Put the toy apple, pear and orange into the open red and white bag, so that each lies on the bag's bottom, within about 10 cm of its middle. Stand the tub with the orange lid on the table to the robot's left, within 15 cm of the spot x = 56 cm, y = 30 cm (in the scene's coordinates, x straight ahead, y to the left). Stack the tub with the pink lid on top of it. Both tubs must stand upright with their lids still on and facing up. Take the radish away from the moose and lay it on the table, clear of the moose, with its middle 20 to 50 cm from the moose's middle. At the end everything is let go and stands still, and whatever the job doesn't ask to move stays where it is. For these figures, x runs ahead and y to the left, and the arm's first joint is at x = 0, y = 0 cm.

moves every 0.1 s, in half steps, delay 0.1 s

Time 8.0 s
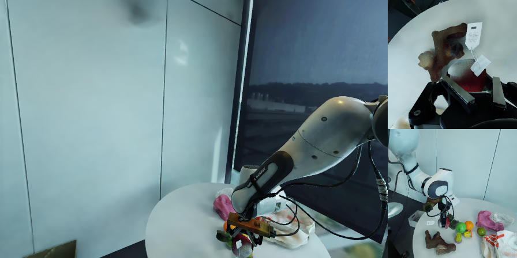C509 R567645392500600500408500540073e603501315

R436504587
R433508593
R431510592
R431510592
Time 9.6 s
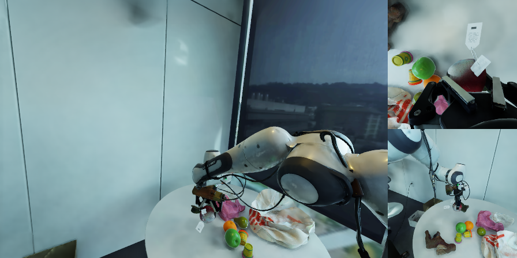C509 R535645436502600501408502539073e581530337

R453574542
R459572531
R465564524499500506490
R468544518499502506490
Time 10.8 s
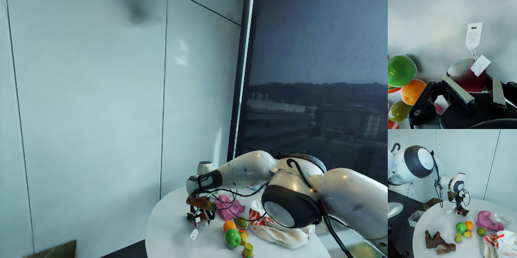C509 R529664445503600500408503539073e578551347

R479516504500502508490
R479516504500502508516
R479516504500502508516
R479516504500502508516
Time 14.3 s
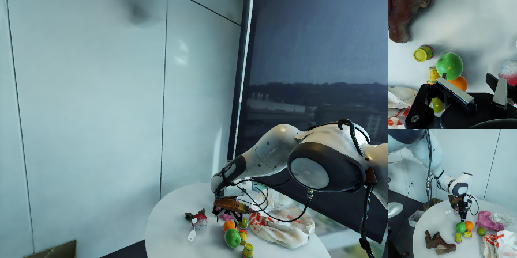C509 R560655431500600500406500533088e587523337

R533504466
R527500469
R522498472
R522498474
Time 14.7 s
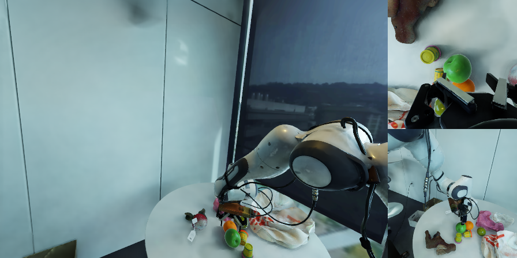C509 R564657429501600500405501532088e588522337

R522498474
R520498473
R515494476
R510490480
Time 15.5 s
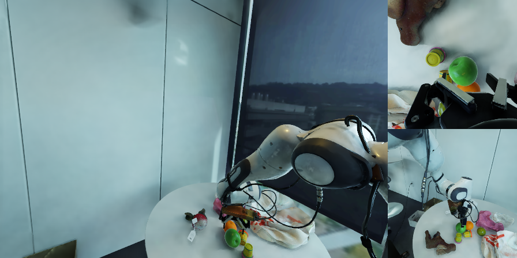C509 R568659427501600500405501532088e589521336

R501496494
hold
hold
R501504504
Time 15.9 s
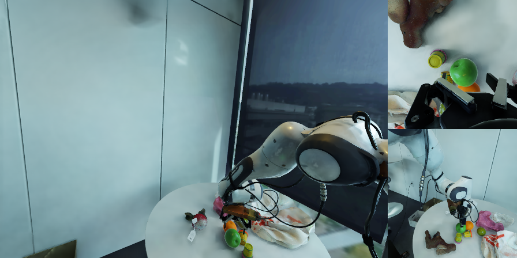C509 R568657425500600500405500532088e590519335

R501504504
R501504504
R501504504
R501504504
R501504504
R501504504
R501504504
R500506508500514498500
R502508513500528498500
R501512516500540498500
R500514520500544498500
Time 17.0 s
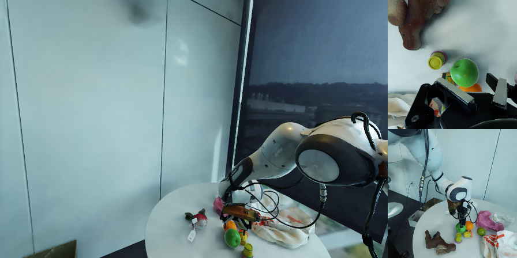C509 R568658425500600500407500536088e590519335

R500522520500542498500
R498530520500538498500
R496540518501530496500
R497546516501524496500
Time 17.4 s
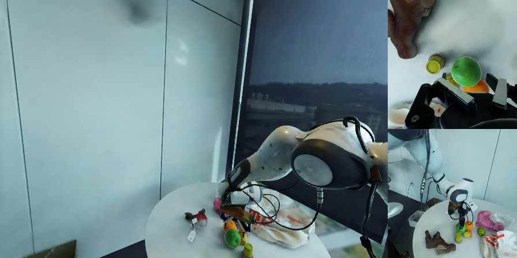C509 R569661427499600500416499554088e588522337

R495550515501518496500
R493550513500514498500
R491542513500510500500
R489534512500508500500
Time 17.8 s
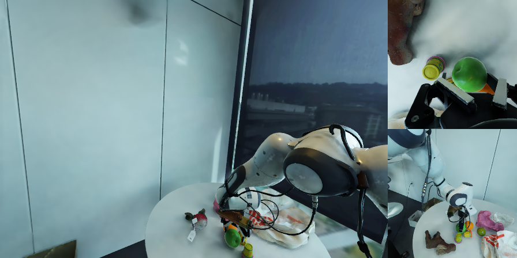C509 R570668427501600500420501560088e585527339

R489524512
R490516510
R490508508
R490504508
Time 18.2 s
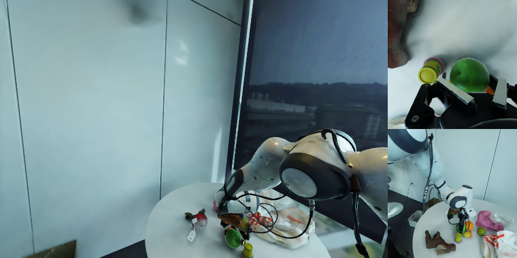C509 R570672428501600499420501561088e584530340

R490502508500504500460
R490500508500504500460
R491502506500504500460
R491502504500504500460
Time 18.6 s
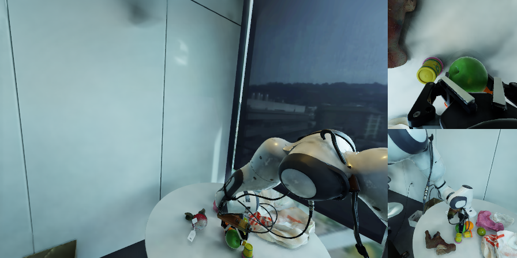C509 R570672428501600500421501561077e584530340

R494504501500502500460
R496504499500502500460
R498504498500500500460
R500504498
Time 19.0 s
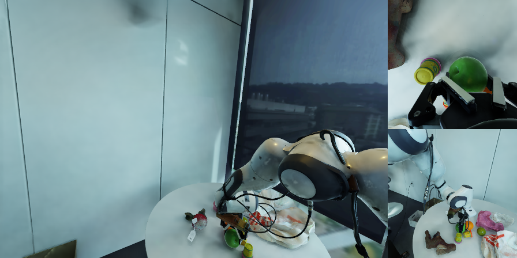C509 R569672429500600500422500562076e584530341

R500504498
R500504498
R500504498
R502478498
R502452498
R508422502
R514394503
R522366500
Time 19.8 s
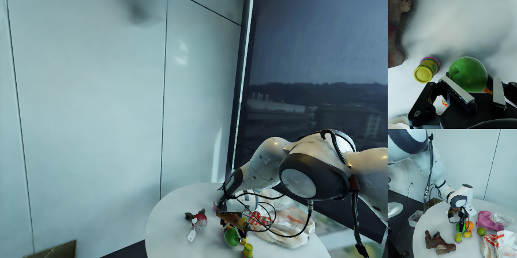C509 R569669430500600501422500562076e585529340

R528354493
R526384485
R524420474
R519456467
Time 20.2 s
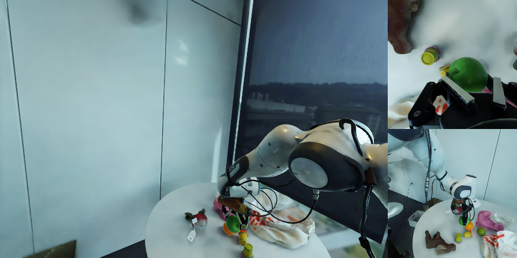C509 R570654434500600502421498562076e588522337

R519476467495500497490
R518482471495500497490
R515480475
R512478480
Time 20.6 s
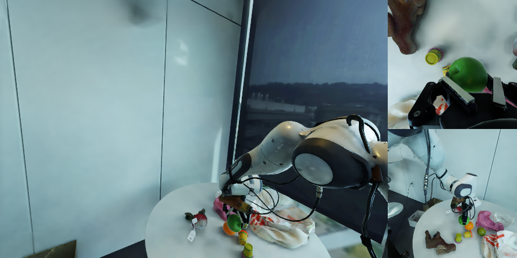C509 R571653432500600501421500562076e589520335

R507478485
R504484491
R501492496
hold
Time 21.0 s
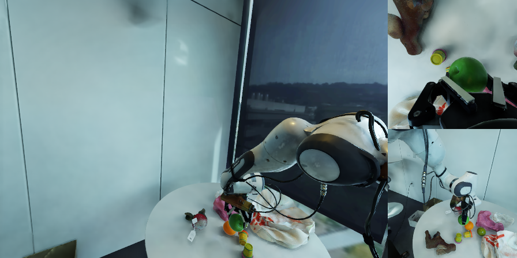C509 R572650430501600500422501562076e591518334

R500504502
R499506504
R499506506
R499504506
R499504506
R499504506
R499504506
R499504506
R499504506
R499504506
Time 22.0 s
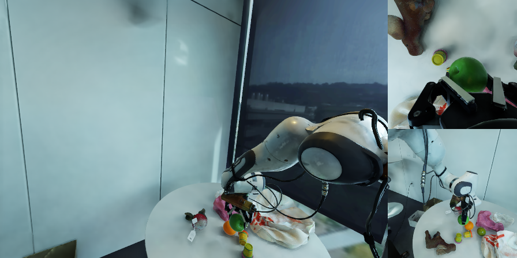C509 R572649429500600499422501562076e591517333

R496502507
R496502507
R497500505
hold
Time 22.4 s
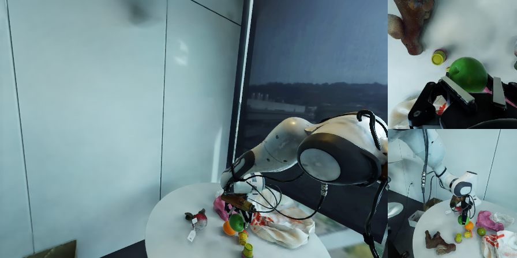C509 R572650430501600499422501562076e591518334

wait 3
R529492510
R555486521
R580478530
R573478525
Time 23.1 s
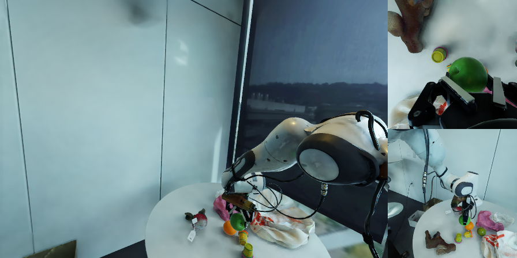C509 R575649432501600500422501563076e591518335

R575474523
R574472519
R580468520498494502490
R563470513497494504490
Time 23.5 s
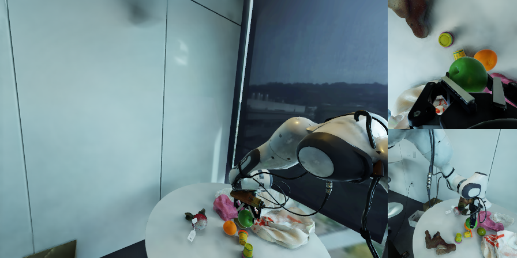C509 R586648437502600501423501564076e594517337

R567470513497496504490
R569472514497496504490
R578472518495494503490
R563476511495494503490
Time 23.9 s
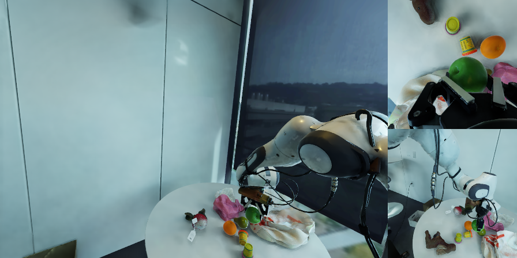C509 R598645441502600502423501564076e598517340

R567478513495494505490
R570482516497496504490
R580484520497496504490
R564488515497496504490
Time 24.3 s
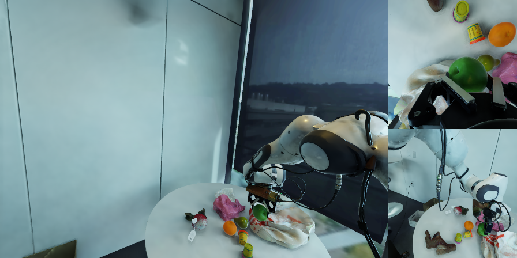C509 R609644445502600501423501564076e602517342

R568490518497494504490
R571494522497494504490
R578496528497494504490
R563498523495496503490
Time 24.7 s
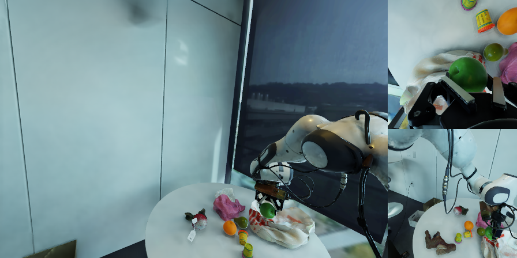C509 R619642448502600501423500563076e605517345

R566500526497496504490
R568502528
R573502533497496504490
R558504526497496504490
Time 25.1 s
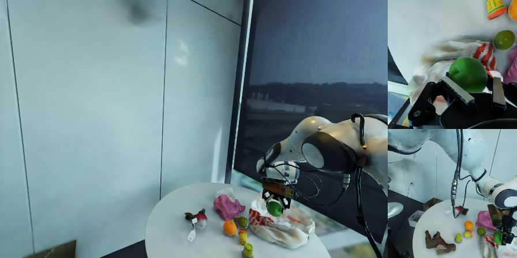C509 R632642452502600501423501563076e609519349

R560506528497496504490
R563510531499496506490
R568512536499496506490
R563536533499496506490
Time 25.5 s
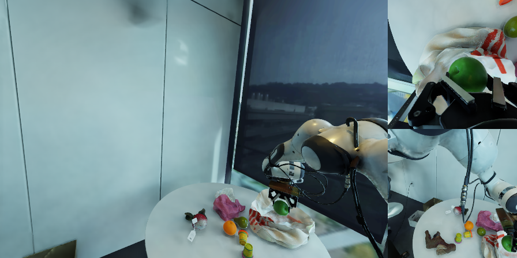C509 R643642456503600500423502563076e613522353

R551560529499496506490
R534570523499496506490
R516584520499496506490
R507586518501496504490
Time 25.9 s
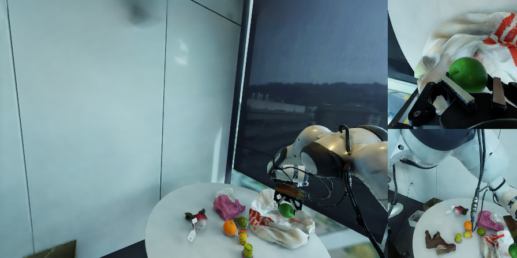C509 R653649458502600499423502564076e617528359

R502580519503496505490
R501560516504496503490
R501548516505496503490
R499536516505496503490
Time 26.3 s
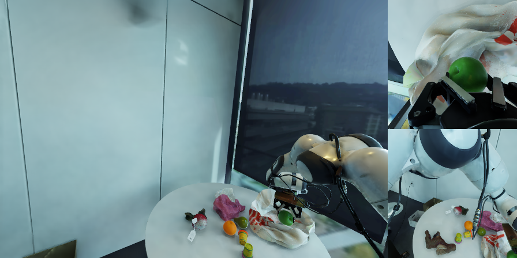C509 R654661459502600498423503563076e617535363

R497532516505496505490
R497528514505496505490
R498526512505496505490
R500524512505496503490
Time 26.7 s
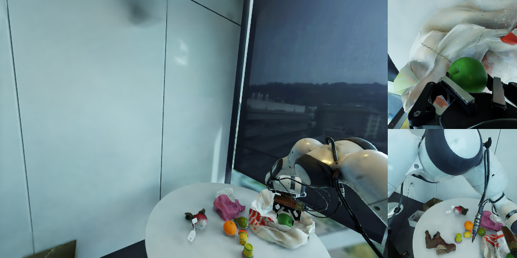C509 R653665459502600498423503563076e617538365

R498520510505496503490
R498518510505496503490
R498520510503498505490
R498514510503498505490
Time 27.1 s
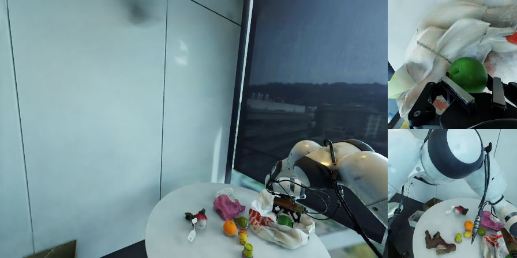C509 R653668459502600498422503563076e618540366

R500510512505498505514
R498506510505498505513
R498502510505498503513
R498500510505496503507
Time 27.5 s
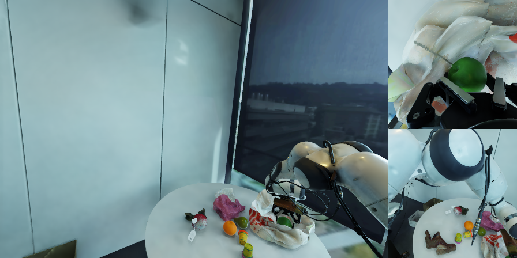C509 R654670459502600498422503563085e618541366

R496500509504496503500
R497502505
R499502504
hold
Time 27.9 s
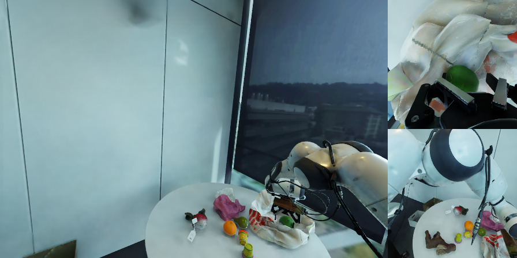C509 R653670460501600499422501562088e618541366

hold
hold
hold
hold
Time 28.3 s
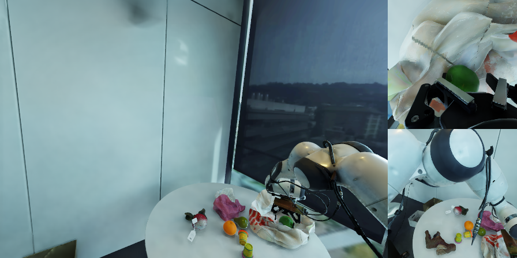C509 R653670461501600500421501562088e618541367

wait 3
R498456498
R499412496
R496372491
R489346482
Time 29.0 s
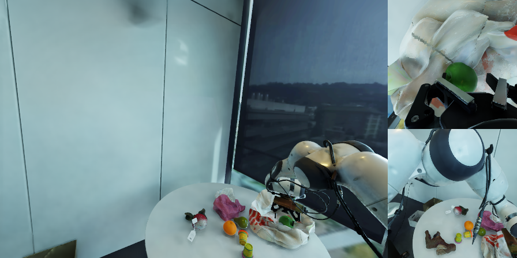C509 R654666463501600501421500562088e618539366

R458368467496494501500
R432402452494488501500
R424442444492486500500
R414470440490484498500
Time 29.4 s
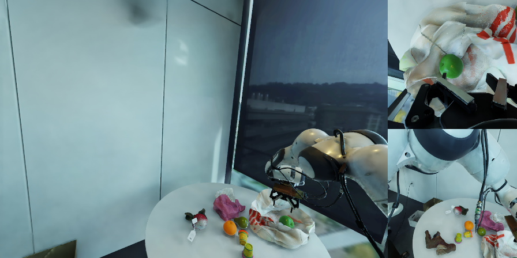C509 R650649465500600504419498559088e617531361

R414484440490482498500
R414488442492480498500
R411492445494480499500
R411496447494478499500
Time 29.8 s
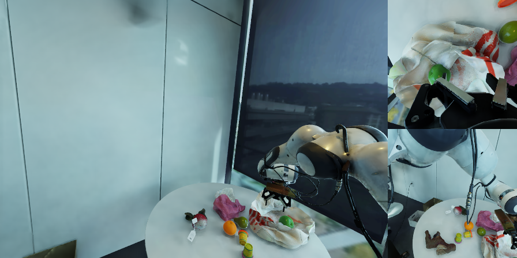C509 R634647461500600502413499550088e612527357

R412498450496476497500
R414500452498476498500
R413502454498476498500
R415502454498476498500
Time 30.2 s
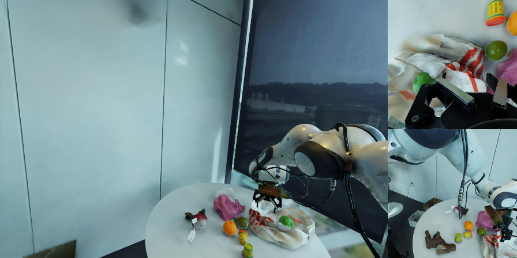C509 R621648458499600501409499541088e607526354

R417502457498476498500
R417500457498476498500
R419500457498476498500
R418502459498474498500
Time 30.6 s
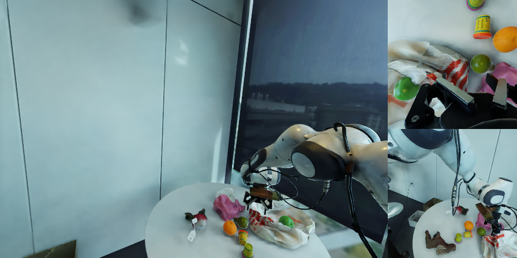C509 R605651455499600501404499529088e603526352

R418504459499474496500
R420506462499476496500
R422512464499476496500
R423518468499476496500
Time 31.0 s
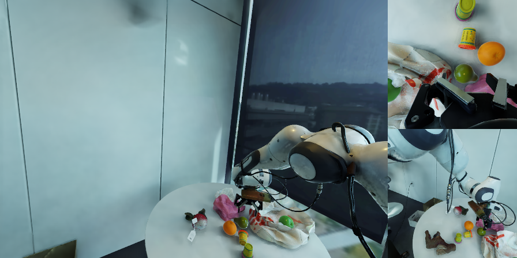C509 R590653452499600500401499517088e599526350

R430520472501478496500
R453518480501482494500
R464518487501484494500
R471518490499486494500
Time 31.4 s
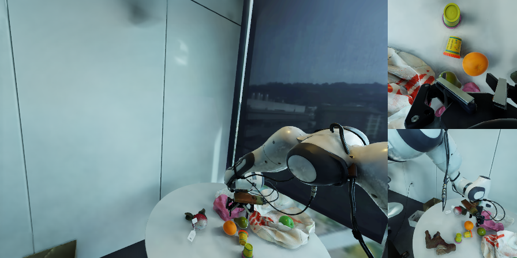C509 R578655448498600500400498507088e596527348

R475516495499488494500
R476514495501490494500
R480512496501490494500
R485512495501492494500
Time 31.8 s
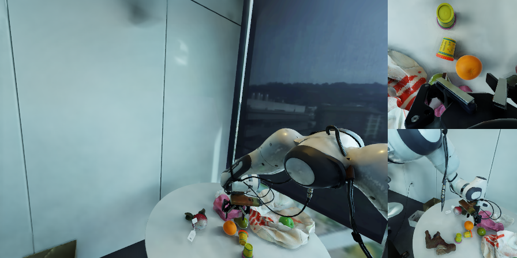C509 R573658447498600500400498503088e594529348

R489510496501492494500
R491508496499492494500
R491508496499492494500
R491508496499492494500
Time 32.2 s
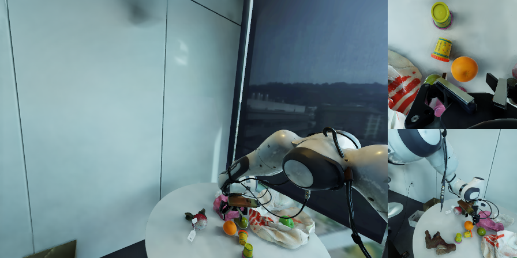C509 R570659446498600500400498500088e593530348

R495506495499494494500
R501504496499496494500
R505500497499498494500
R507500495499498494500
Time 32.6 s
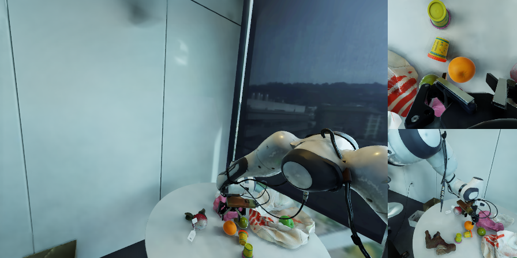C509 R568660446498600500400498498088e592531348

R509498496499498494500
R509500496499498494500
R507500495
R505500495
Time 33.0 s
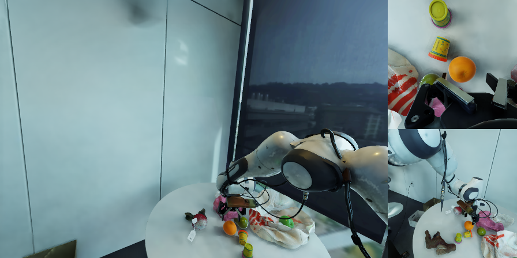C509 R569660446499600500400499497088e592531348

R505498495
R505498495
R505498497
R503498496
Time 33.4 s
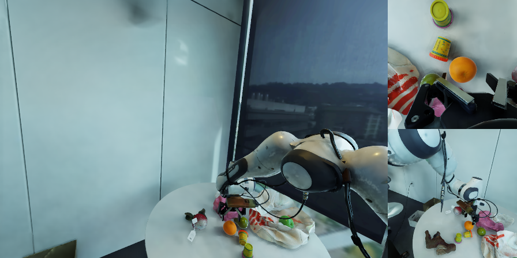C509 R569660446500600500400500496088e592531348

hold
hold
hold
hold
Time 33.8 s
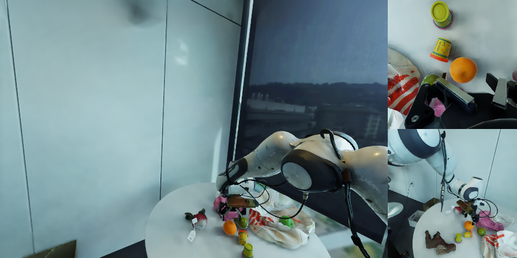C509 R569660446501600500400501497088e592531348

R500526502
R501552506
R500568508
R497574514
R490564518503500505500
R488552520505500507500
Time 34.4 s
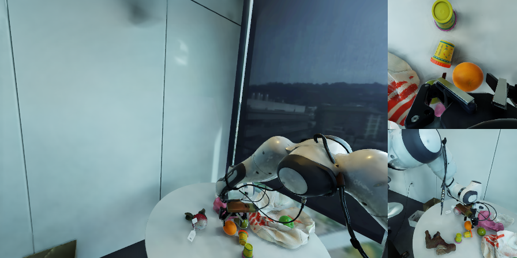C509 R571668444504600498400504497088e590535350

R485536522504502509500
R484524519504502509500
R484514519504502509500
R484510517504500509500
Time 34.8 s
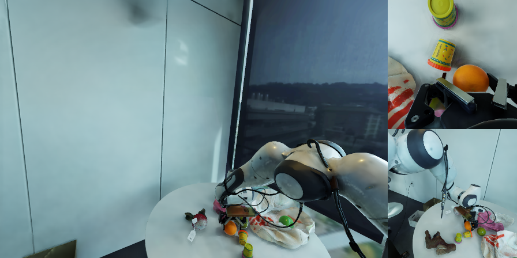C509 R571673445504600498400504497088e589539351

R485508515504500509460
R485508515504502509460
R485508515504502509460
R487508516504502509460
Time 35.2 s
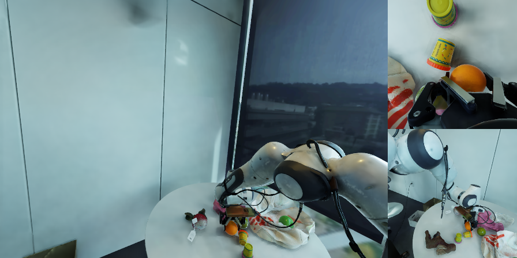C509 R571673445504600498400504497073e590539352

R488510510503500507460
R493510507501498504460
R493510503501498504460
R496510501
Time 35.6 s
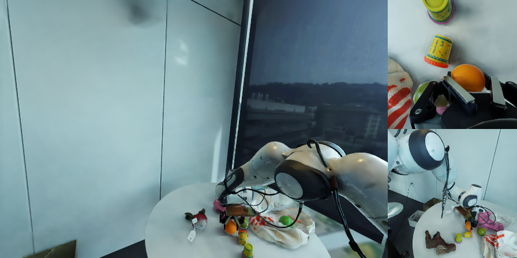C509 R570673447501600500400501498069e590539352

R496510499
R498510498
R499510496
R501482496
R503454496
R507422497
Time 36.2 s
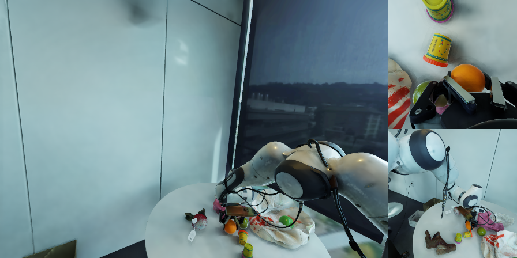C509 R570673447500600500400500498069e591539352

R513390496
R524362495
R536348485495498495490
R536380473493496495490
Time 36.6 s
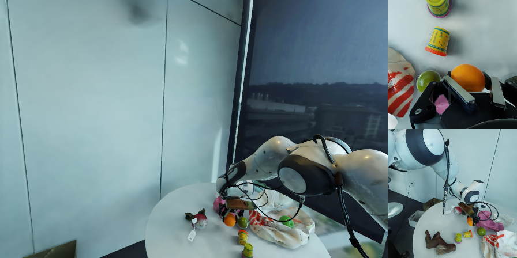C509 R569664451498600503400498498069e592536351

R532420464493498495490
R527456458493498493490
R524480460493498493490
R522486462494498491490
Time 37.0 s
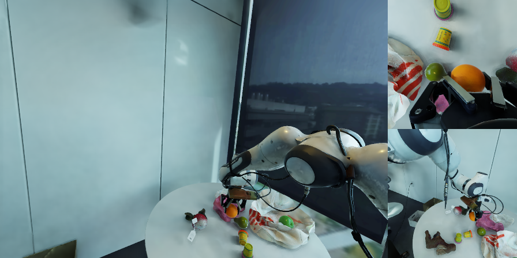C509 R570651452497600503400497498069e595528348

R521482467495498493490
R518478473495498493490
R512478480
R506484489
